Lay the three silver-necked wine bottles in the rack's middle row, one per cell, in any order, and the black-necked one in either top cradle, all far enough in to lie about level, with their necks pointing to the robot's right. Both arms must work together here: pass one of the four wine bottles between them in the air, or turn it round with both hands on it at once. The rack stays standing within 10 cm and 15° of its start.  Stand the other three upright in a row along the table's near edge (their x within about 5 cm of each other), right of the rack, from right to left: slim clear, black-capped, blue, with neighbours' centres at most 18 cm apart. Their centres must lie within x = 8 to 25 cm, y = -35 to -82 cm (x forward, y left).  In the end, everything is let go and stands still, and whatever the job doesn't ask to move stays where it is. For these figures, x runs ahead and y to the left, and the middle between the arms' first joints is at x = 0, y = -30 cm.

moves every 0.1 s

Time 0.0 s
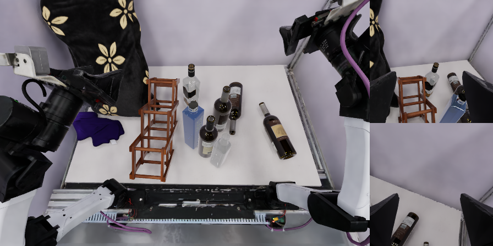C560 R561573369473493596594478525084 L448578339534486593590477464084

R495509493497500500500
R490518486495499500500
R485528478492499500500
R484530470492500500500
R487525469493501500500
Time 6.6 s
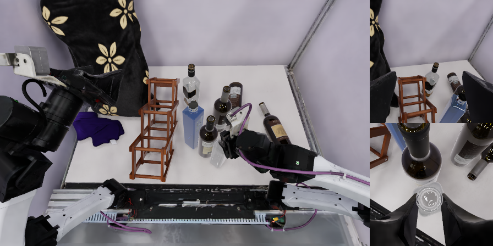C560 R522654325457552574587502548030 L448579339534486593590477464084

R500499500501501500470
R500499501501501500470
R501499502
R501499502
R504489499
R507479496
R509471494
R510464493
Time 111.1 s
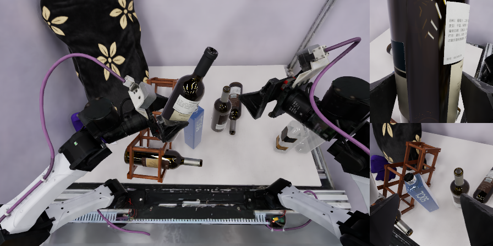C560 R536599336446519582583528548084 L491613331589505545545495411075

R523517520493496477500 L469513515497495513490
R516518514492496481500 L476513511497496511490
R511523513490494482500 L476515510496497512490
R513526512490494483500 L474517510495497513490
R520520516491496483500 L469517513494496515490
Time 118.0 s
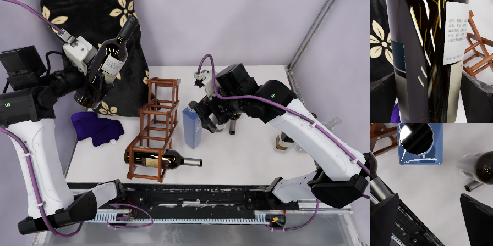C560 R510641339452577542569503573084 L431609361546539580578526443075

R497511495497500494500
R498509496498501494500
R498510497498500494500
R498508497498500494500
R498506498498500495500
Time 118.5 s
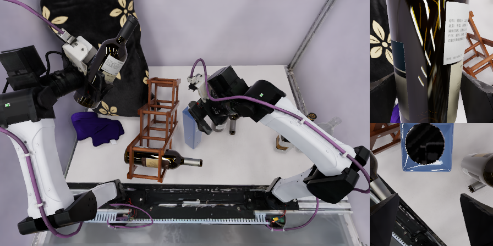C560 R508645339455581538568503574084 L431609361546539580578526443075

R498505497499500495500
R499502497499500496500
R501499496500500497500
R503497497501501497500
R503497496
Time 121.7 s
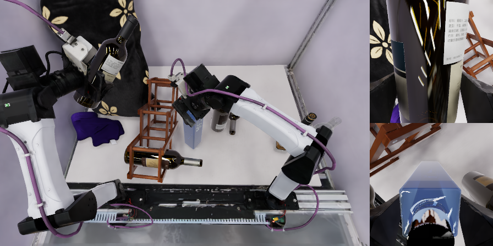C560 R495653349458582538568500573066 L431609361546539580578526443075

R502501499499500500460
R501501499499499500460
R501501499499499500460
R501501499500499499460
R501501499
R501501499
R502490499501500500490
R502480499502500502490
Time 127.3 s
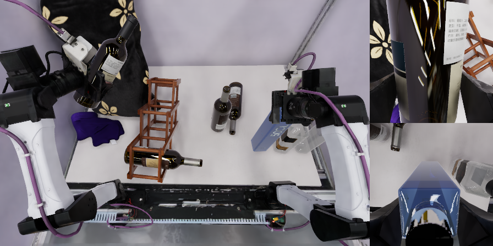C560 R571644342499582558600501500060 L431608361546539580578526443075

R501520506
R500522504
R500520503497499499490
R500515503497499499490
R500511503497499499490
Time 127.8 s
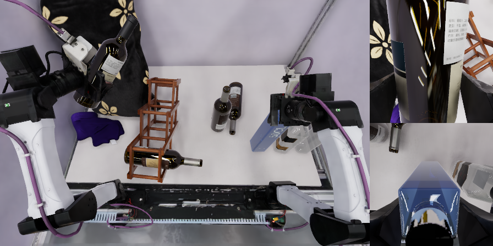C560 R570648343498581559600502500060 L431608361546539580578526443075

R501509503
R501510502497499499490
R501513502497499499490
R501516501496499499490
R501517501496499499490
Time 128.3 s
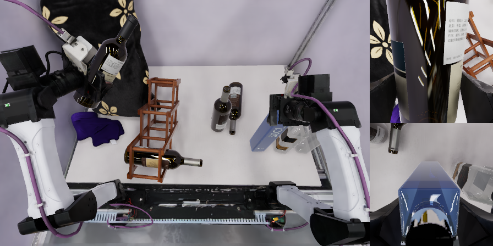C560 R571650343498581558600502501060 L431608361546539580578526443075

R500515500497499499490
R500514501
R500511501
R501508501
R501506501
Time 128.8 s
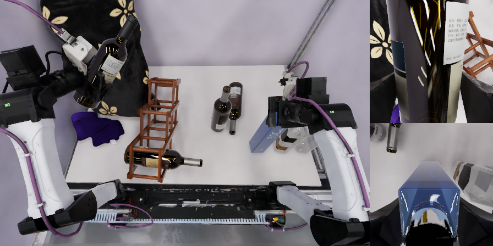C560 R571653343498581558600502501060 L431608361546539580578526443075

R501506501
R501506500
R500505499
R500504499
R500504499
R501504499
R501504499
R500504499
R500504499
R500504499
R501504499
R501504499
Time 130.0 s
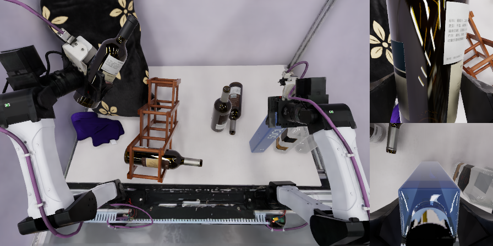C560 R571653344498581558600501501060 L431608361546539580578526443075

R500504499
R500504498
R500504498
R501504497
R500503497498500500525
R500504497498500500525
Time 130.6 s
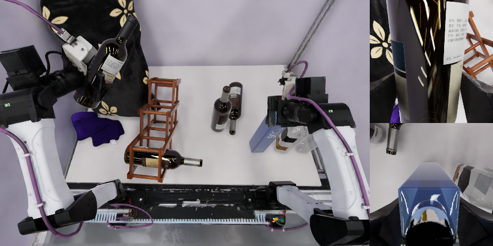C560 R571653344498582558600501502071 L431608361546539580578526443075

R500503497498500500524
R500500496
R500497497
R500497497
R500497497
R500497497
R500497497
R500493487
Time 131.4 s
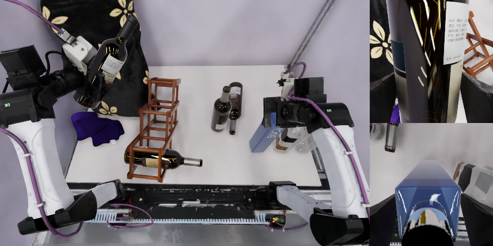C560 R571654344498582557600501502083 L431608361546539580578526443075

R501489477
R501484466
R502480459
R501483466
R501482473498494495500
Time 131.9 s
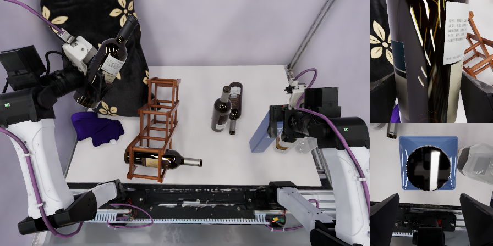C560 R571648332498581559600501502083 L431608361546539580578526443075

R501482479496488491500
R501478488497482486500
R501477494498478483500
R502480502497477481500
R503481508497477479500
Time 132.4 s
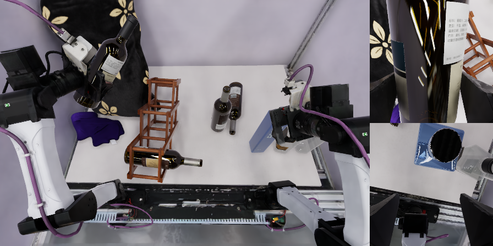C560 R570639327496581559596487523083 L431608361546539580578526443075

R502481513498477479500
R501481515498477479500
R499483516499477479500
R497485518499478479500
R493489517499477479500
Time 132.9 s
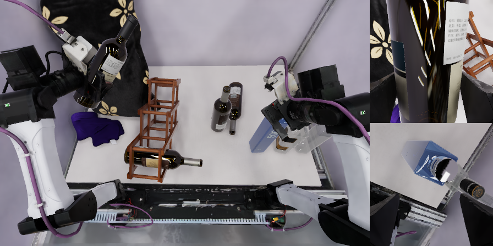C560 R568633333497582557581468550083 L431608361546539580578526443075

R491492518499477479500
R488497518498477479500
R486501518498478480500
R484504516498478480500
R482506515498478480500
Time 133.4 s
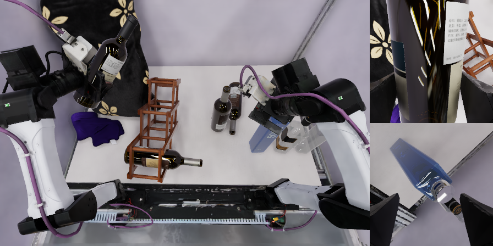C560 R561634338498585553554456572083 L431608361546539580578526443075

R480509514498478481500
R479512513497478481500
R478515512496478480500
R477518512496478480500
R476521512496478479500
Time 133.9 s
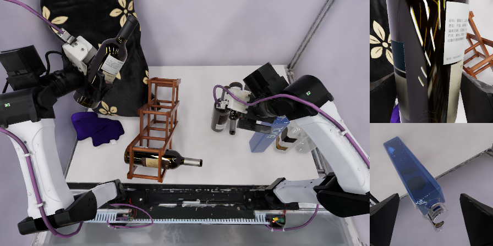C560 R552638340500587549521453586083 L431608361546539580578526443075

R476521511496478479500
R475521512497478480500
R474520512498478480500
R474521512498478480500
R473521511498477480500
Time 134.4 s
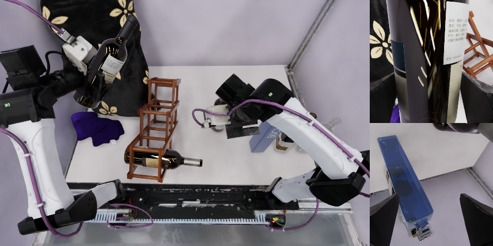C560 R543645341505590544486457589083 L431608361546539580578526443075

R473521512497477480500
R474522512497477480500
R474522513498477479500
R474522514498477479500
R475523516498477479500
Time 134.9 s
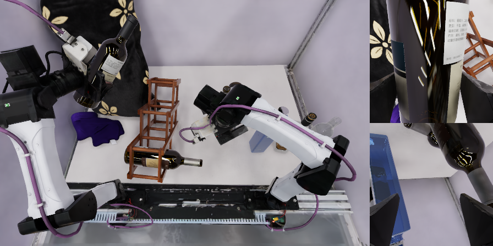C560 R533653345511590542454467583083 L431608361546539580578526443075

R477523519498477478500
R480522522498477479500
R482520522498478480500
R487514519499481483500
R490511518500484485500
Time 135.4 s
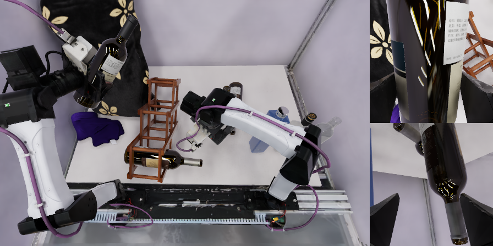C560 R526661351519589541430483570083 L431608361546539580578526443075

R494508517500486487500
R495508516500488488500
R497508515500490489500
R498507512500492491500
R500506511501494492500
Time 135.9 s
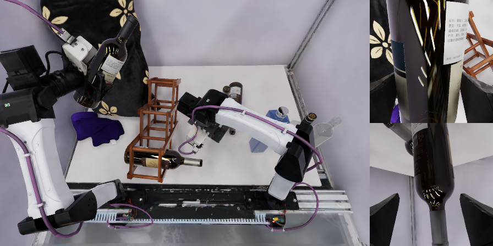C560 R524663354520588543421489560083 L431608361546539580578526443075

R502506512500494492500
R504508513500495491500
R505510512500495490500
R505509510500496491500
R505507506500498492500
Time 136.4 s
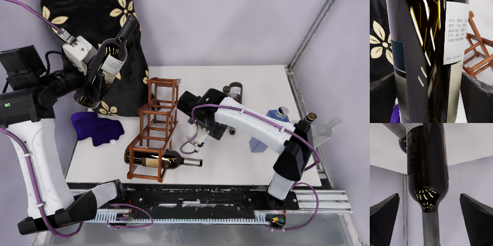C560 R523663357521587544417492555083 L431608361546539580578526443075

R506506505500499493500
R506507504500500493500
R506506504500500494500
R505506503500500494500
R504504501500500496500
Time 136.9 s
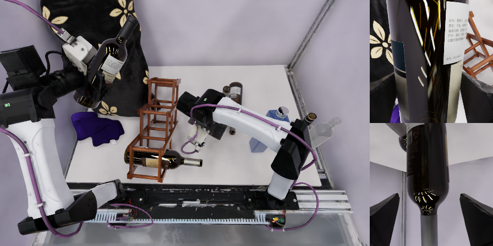C560 R524665358524586545417495555083 L431608361546539580578526443075

R503501500
hold
hold
hold
hold
R505505506
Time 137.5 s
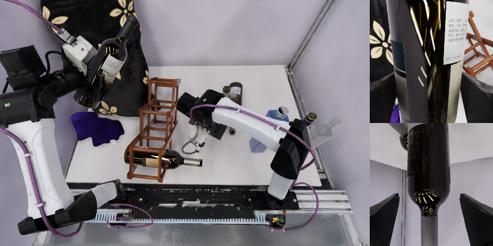C560 R524665359526586545416496555083 L431608361546539580578526443075

R509509513499499499500
R513512520
R512511524
R508510524
R506510523501498503500
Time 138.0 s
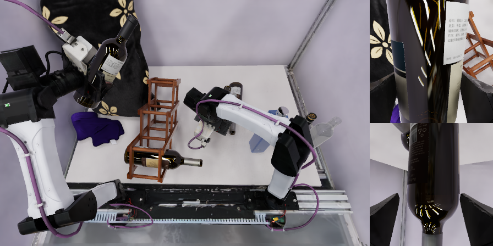C560 R531670366528585544417499555084 L431608361546539580578526443075

R506509521501498503500
R506510520
R502508513
R498505507
R495503503
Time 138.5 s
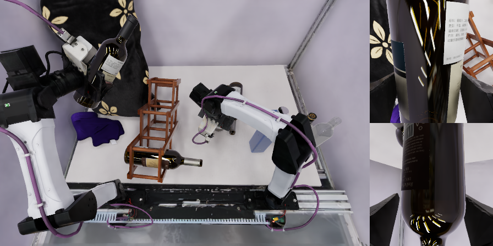C560 R534672371528585545417498555084 L431608361546539580578526443075

R494503501
R494503500
R494503500
R495503500
R496503500
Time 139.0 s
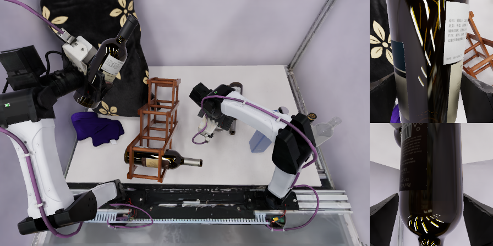C560 R533672371526585545416497554084 L431608361546539580578526443075

R497502500499500501460
R498502500499500500460
R499501500499500500460
R499501499499500500460
R499501500499500500460
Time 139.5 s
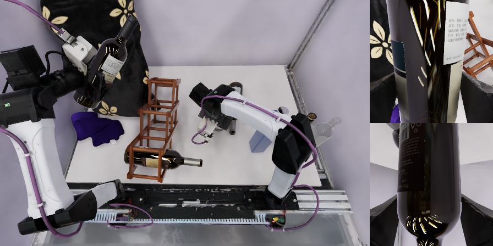C560 R533672371526586545416497554075 L431608361546539580578526443075

hold
hold
R499490500501501500490
R499480500502501501490
R500473500503501501490
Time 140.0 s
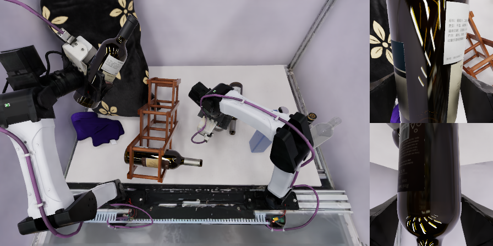C560 R532672372526586543416498554075 L431608361546539580578526443075

R502466499504501501490
R504466500506501501490
R505468503508502500490
R505473504508502500490
R504474504508502501490
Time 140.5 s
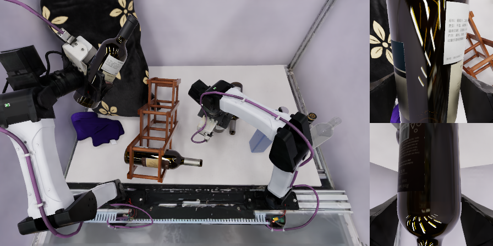C560 R532670370526588540416500554075 L431608361546539580578526443075

R503473505509502501490
R503474506509502501490
R503475506509502501490
R504479504508502500490
R505483502507501499490
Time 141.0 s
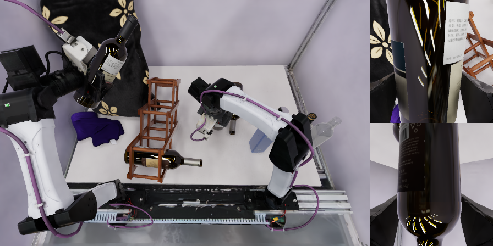C560 R532667372526587543416498555075 L431608361546539580578526443075

R505486501506501499490
R503488500504500500490
R502493500
hold
R499503500
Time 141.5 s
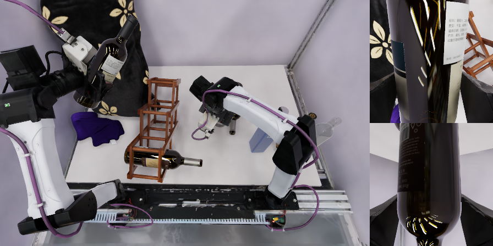C560 R533663371526584547417495555075 L431608361546539580578526443075

R498504500
R498504500
R498504500
R499504500
R499504500
R499504500
R499504500
R499504500
R496497499500500504490
R492490498501500509490
R485482494501500517490
R478474491502500524490
R474469486503500531490
R472468484504501535490
R473475481503501537490
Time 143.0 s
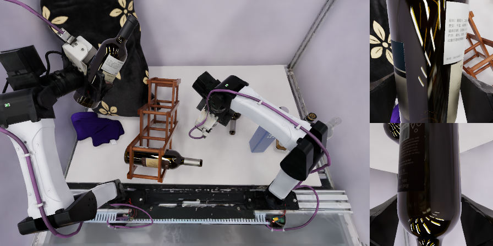C560 R529657368508587548420477555075 L431608361546539580578526443075

R473486480501500537490
R474497479498499536490
R472500480497499537490
R470497482498499539490
R469493484499499541490
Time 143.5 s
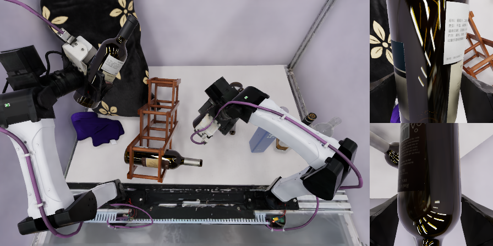C560 R526658358482587546431455557075 L431608361546539580578526443075

R469489485500498542490
R468487486501498543490
R468486488501498543490
R467485489501497544490
R467484492501496545490
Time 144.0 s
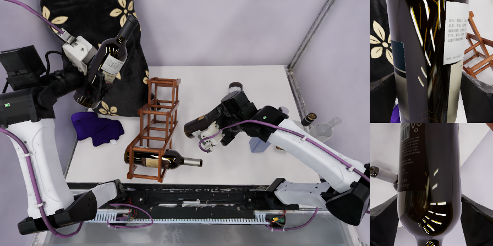C560 R525662349456578545451437560075 L431608361546539580578526443075

R468484494502495546490
R471485498503494546490
R472485500504492546490
R476490502505492545490
R477491503505492543490
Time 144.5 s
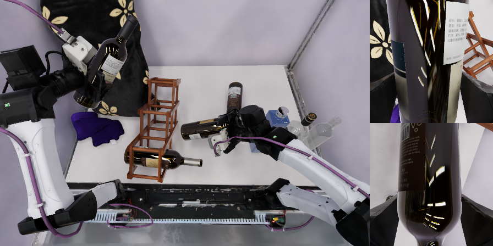C560 R526673346436562545478429566075 L431608361546539580578526443075

R477487503506491539490
R477480504507491535490
R476472505509490532490
R478468505510490529490
R479467504510490526490
